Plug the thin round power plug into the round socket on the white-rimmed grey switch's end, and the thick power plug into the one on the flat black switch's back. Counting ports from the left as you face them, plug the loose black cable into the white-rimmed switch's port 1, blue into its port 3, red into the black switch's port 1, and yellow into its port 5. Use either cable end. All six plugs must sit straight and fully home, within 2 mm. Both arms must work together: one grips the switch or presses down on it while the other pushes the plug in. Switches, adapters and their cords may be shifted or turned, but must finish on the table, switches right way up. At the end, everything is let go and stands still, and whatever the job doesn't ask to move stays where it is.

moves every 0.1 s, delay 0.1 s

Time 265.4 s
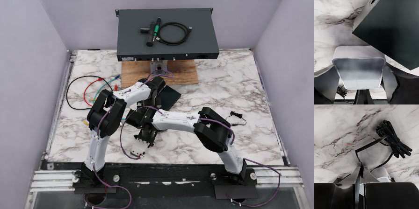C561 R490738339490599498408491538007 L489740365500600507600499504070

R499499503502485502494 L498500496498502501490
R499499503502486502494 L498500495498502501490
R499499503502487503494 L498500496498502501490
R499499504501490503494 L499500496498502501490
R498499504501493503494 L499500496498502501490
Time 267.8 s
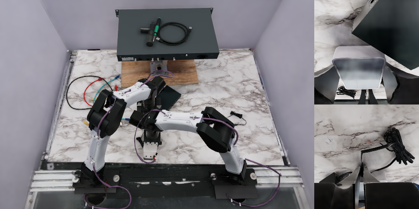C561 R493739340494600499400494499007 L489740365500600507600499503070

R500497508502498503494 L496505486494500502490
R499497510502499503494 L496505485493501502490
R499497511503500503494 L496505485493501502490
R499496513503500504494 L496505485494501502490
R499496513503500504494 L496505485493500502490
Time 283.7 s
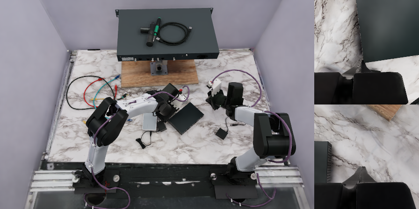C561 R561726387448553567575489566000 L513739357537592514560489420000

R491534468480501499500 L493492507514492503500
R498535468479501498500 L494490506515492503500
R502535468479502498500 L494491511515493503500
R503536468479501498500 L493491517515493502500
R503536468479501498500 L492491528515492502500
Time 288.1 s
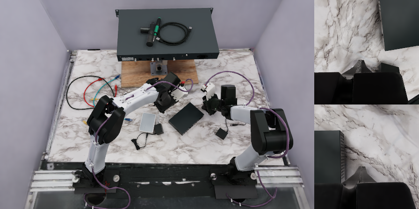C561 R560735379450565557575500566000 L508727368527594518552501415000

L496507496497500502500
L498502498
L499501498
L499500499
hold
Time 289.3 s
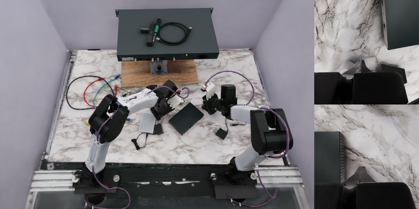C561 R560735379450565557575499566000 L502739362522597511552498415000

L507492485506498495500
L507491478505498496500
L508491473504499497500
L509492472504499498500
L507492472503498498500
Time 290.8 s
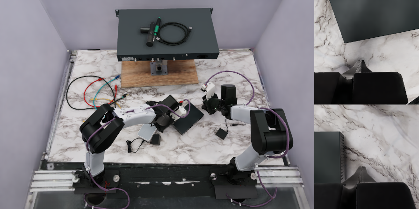C561 R560735379450565557575500566000 L508739350535591521553499415000

L526477510519495477500
R497501496500495500500 L528476511519495475500
R495502493499490500500 L528475511519495475500
R494502492499487500500 L525477509517495476500
R495502491499486500500 L521479507516495478500
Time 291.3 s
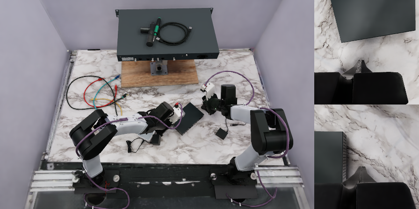C561 R558734379446564555571499571000 L511738349551579534556500417000

R496504492499488500500 L517483505513496482500
R499506493498491500500 L513486503511496485500
R501506494498494499500 L511487503508497489500
R502505496498496499500 L510487503506497492500
R502505496 L508488503504497494500
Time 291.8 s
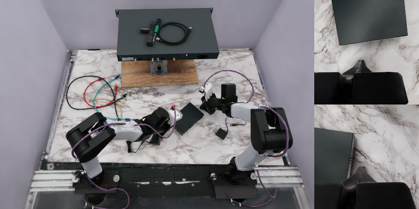C561 R557734378441564549563499578000 L513738349559569541557500418000

R502505496 L508488503504498495500
R502506496 L508488503504498495500
R503506496 L508488503504498495500
R502505497 L507488503504498495500
R502504497 L506489504504498496500
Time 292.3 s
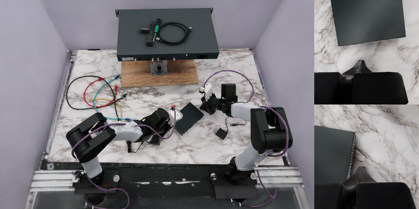C561 R557735377440564548562499578000 L514737349560568542558500418000

R500501498 L504491504503499497500
L502493503502499498500
L501497501
hold
hold
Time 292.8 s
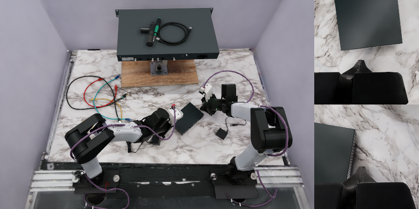C561 R557735377440565547562500579000 L515734350561565545559500419000

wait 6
R500501499 L502504502
R500502498500501500500 L505507504
R497501497 L507506506
R495501495 L510505508
R493501493501502500500 L512503511
R493500492 L515499513
R490499491 L516498515
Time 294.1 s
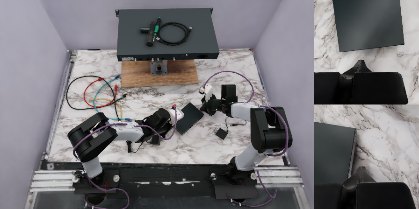C561 R557736375440565547562501578000 L517736351561566545559500419000

R489497493502503500500 L516499515
R496497496502508499500 L513500517
R505498498502513499500 L509501517500499500500
R510498498501518500500 L506501520
R513499497501522500500 L505500525500497500500
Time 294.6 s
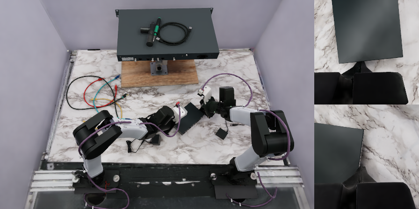C561 R556735374444565552568500574000 L520736353561566545559501420000

R516500496500528500500 L505499530500496500500
R518500494500532500500 L505499532500496500500
R516501488499535500500 L506499532500496500500
R514502483499536500500 L508499532500496499500
R506502475500529501500 L509498532501497499500
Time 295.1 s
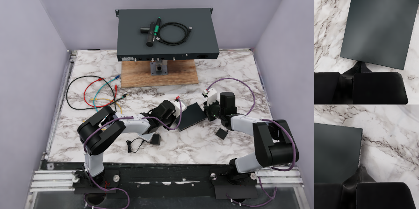C561 R562735370464566566587499548000 L520737362557567548564501423000

R499502468501522501500 L510498531501497499500
R493501470501512502500 L510496530501497498500
R489501474501505503500 L511494530502498497500
R486501481500499503500 L512494527502498497500
R483501483500496503500 L513494525501499497500
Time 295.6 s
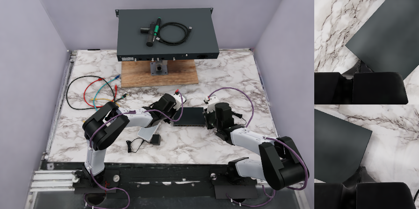C561 R561735360475565572594497535000 L520737371553567552569502428000

R482501485500495503500 L512495522501500497500
R481501487500494503500 L512496520500500497500
R482500490500494503500 L511497516500501497500
R483500493501495503500 L511498514500502497500
R486499495501496503500 L511499509499502497500
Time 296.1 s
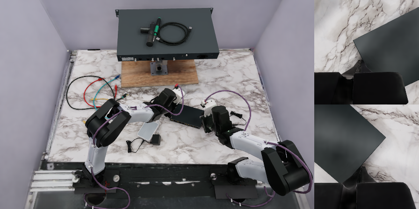C561 R557736356471566569591498540000 L520736378550566556572503431000

R488499497502497503500 L511500505499503497500
R491498499502498503500 L512500503499503497500
R492498499502499503500 L511500502499504497500
R492498499502499503500 L511500502499504497500
R492498499502499503500 L511501502499504497500
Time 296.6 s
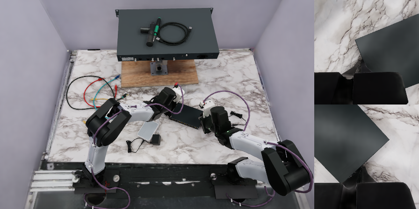C561 R556736355470567568591498542000 L520736379550566556573503431000

R493497500502499503500 L511500502499504497500
R495496503503500503500 L510501499499504498500
R496494505503500502500 L508500497499503498500
R497494506503500502500 L506500496499503498500
R497494506503500501500 L506500495499503498500
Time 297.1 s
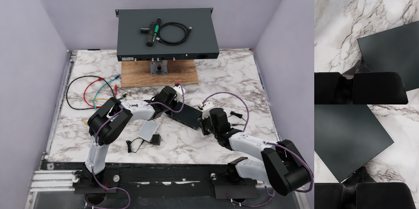C561 R555737354469567567591499542000 L521736381551565556573503431000

R497494506503500501500 L506500495499503499500
R497494506503500501500 L505500495499503499500
R497494506503500501500 L505500495499503499500
R498494506503500501500 L505500495
R498494506503500501500 L505500495
R498494505503500501500 L505500495
R498494505503500501500 L505500495
R498494505503500501500 L504500496
R498494505 L504500496
R498495505 L504500496
R498495505 L504500496
R502496497501496501500 L496498502500501499500
R507497489500492500500 L488495508
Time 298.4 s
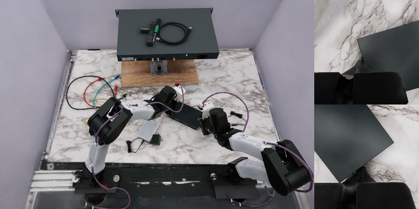C561 R555737354469567568591499542000 L521736381552565556572502430000

R511496492501487500500 L481494501501501499500
R514498494501482500500 L474493494
R521507503497479497500 L465493479502499501500
R526517507492477495500 L457491470503497502500
R529520513490477494500 L454487470505495503500
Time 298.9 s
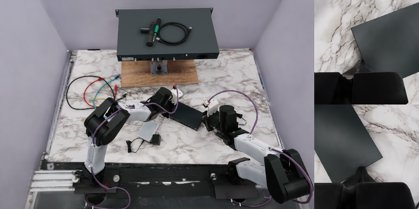C561 R560731362455558568582497557000 L517737370561566544563494423000

R528518515489476495500 L455487474506493504500
R526516515490479496500 L470491482507492505500
R526516515489482497500 L482496487507492506500
R513519508487486498500 L498501492507492506500
R500522502485489499500 L505505494506491507500
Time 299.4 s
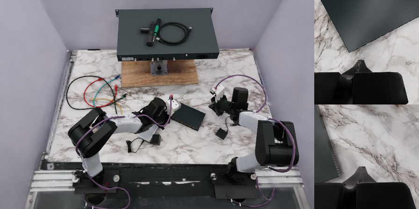C561 R569727382446556563571489570000 L520733354568563537554492416000

R482525493484491499500 L506507499506490507500
R471527488482492499500 L508508504506490508500
R463528486482493499500 L502507520507487507500
R466527490483495498500 L496503533508485507500
R474526493484498498500 L485502538508483507500
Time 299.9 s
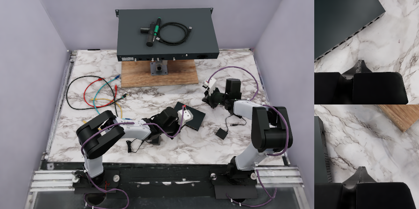C561 R556728387437556554560491579000 L530735345571564530546490412000

R480525496485500497500 L479502537508482507500
R489525487485501496500 L475503534508482508500
R496526479484502495500 L474503533508482508500
R505526475484503495500 L474503533508482508500
R511526476484504495500 L474503533508482508500
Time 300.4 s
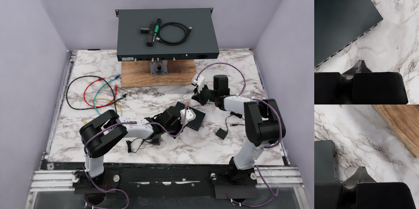C561 R545729389434555551556492582000 L531735347571563531546491412000

R514526477485505495500 L475503531507483507500
R514526477485504494500 L477503528507485507500
R514526477485504494500 L481502521506488506500
R514527476484504494500 L486502514505491505500
R513527475484503495500 L490501509504493504500
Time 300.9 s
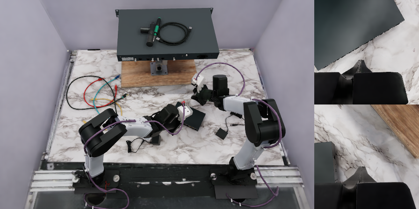C561 R546729390435556552558491581000 L527735353565565540555496417000

R511525475485502496500 L493500507503495503500
R509523476486501497500 L495500505503496502500
R506519479488501497500 L497499503
R504513484490500498500
R503509488493500499500
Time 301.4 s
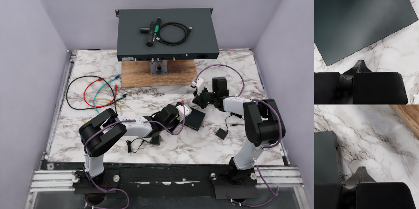C561 R548733385438562548559497581000 L525736355561565546560501420000

R502506492495500499500 L501499498
R501503496 L501499498
L502498498
L501499498
R500499502 L501499498
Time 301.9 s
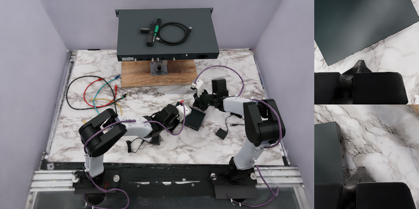C561 R548735383439565544559500581000 L525736355560565546560501420000

R500499502 L501499498
R500498502 L501498498
R500498502 L502498499
R500499502 L502497500
R500499502 L502497500
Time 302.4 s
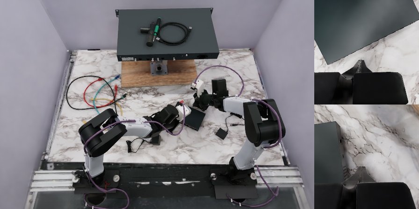C561 R548735383439565544559500581000 L524736355560566546560501420000

R500498502 L502498500
R500499502
R500499502
R500499502
R500499502
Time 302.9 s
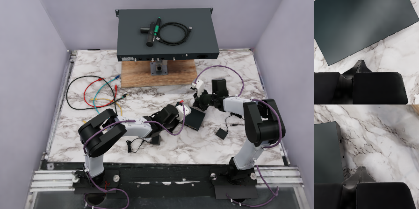C561 R548735383439565544559500581000 L525736355561565546560501420000

R502500499 L503501498499501500500
R504501495501501501500 L507503496499502500500
R503501493 L508502499
R500500490 L509501502
R496495491 L510501506
R494491493503500501500 L512501509
R492492489 L513503512
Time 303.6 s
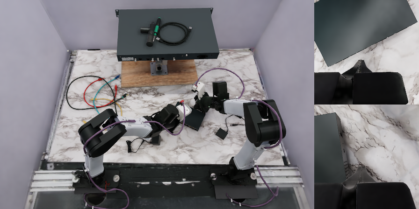C561 R550737380439566545560501580000 L526734356562563546559500419000

R491492488 L512507512
R490493487502498501500 L506511512498500503500
R491494487501497501500 L500511512498499503500
R500495486500502501500 L496510515498498503500
R509496484500506501500 L495509518499497503500
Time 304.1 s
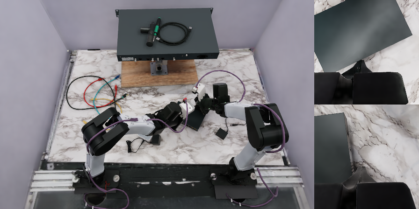C561 R549736378440564548561498579000 L529734358563563545558499419000

R511497480499515501500 L493509525499496503500
R512498479498522502500 L491508530499495503500
R506500478497526502500 L492507532499495503500
R500500480498527502500 L492507531500495503500
R492499483499521502500 L496507524500497503500
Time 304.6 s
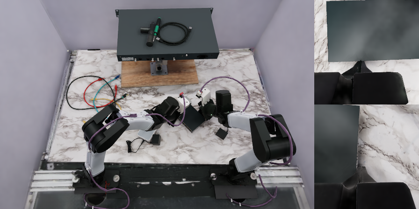C561 R554735370453565560577497564000 L526734366560563549564499423000

R490499486499516503500 L500507518500498503500
R493499491499510503500 L502506512
R494498494499506503500 L504505510
R493498495499502503500 L504505509
R493498495 L504505508
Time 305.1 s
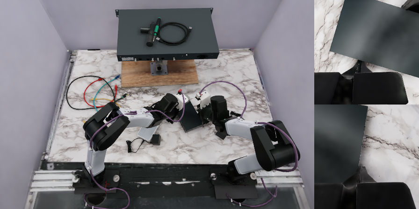C561 R553736368462565565585498552000 L525735368558564550565500424000

R492498495 L504505508
R492498495 L503505508
R492498496 L503504507
R493499496500498502500 L502502504
R494499497500498502500 L503499502
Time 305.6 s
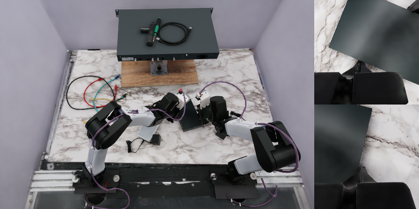C561 R553736367463565566586498551000 L524736371556566550566501425000

R495499498 L503497500
R496499499 L504497500
R496499500 L504497499
R496499500 L504497499
R496499500 L503497500
R496499500 L503497501
R497499500 L503497501
R498499500 L503498500
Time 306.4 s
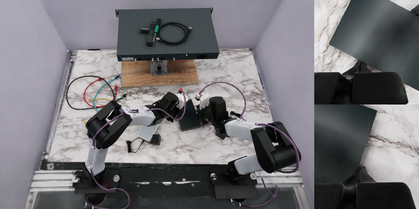C561 R552736367462565565586499551000 L524736371556566550566502425000

R498499501 L503498499
L503498499
L503498499
L503498499
L503498499
L503498499
L503498499
L503498499
L503498499
R509503493496499499500 L491500495498500501500
R519506486491500497500 L480502491496500504500
R521490486490503499500 L479488489494499503500
R524474488490508498500 L478473488493497502500
R529465492486518499514 L481470488486492499514
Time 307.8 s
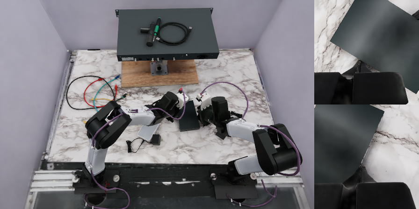C561 R552734363456567560584506555000 L525733370558565548564499423000

R536463495482528500509 L483474491479487497509
R548474493474541501522 L486492500470481497523
R556485487467549502512 L482512506463477498513
R562492484464554502519 L479526509462476500523
R564494484464558502509 L478539506462478503512
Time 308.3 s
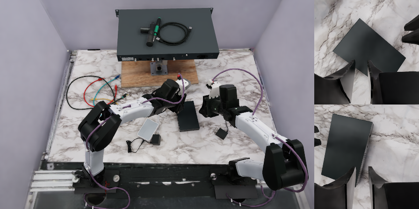C561 R557716365464573558593527525024 L531718375565563544571472436026

R564502481463560501506 L476542499467483506514
R563509476462560501500 L476536497473486507506
R563513472462560501500 L476527494481490508500
R563512471463560500500 L475523494486492508500
R563510474465560499500 L474523493489494509500
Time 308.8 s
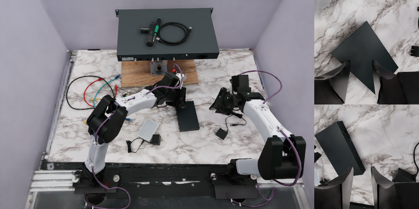C561 R571715363482589543582538457031 L531722377563569536576456452040

R562509476466559499500 L474524494490495510500
R563515475467557498500 L473524495491495511500
R563520472468555497500 L473524495492495511500
R560526471470547495500 L475523495492495510500
R557529472473540494500 L479520494494496509500
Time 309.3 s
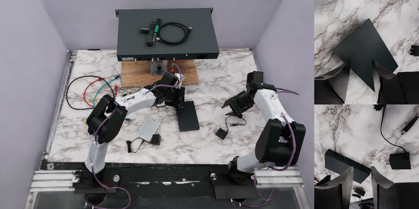C561 R586719362489597521535524409031 L529724377561571534577455455040

R550531473478529492500 L485518493495497508500
R546533472481521491500 L489514493496498506500
R538530470484513490500 L492511494497499504500
R533530467484508490500 L495508495498500503500
R527524467484506490500 L498504497
